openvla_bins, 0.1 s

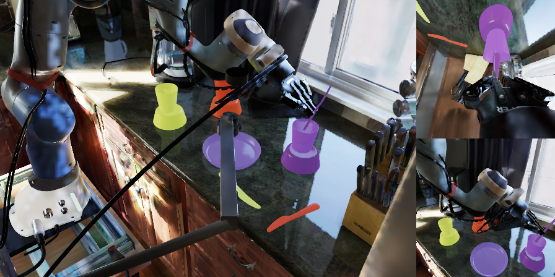R 289 -79 1031, 63 78 -4, 60 -45 66, 16. Camera 746, 0 -80 -60

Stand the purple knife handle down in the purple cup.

128 133 132 128 128 128 1
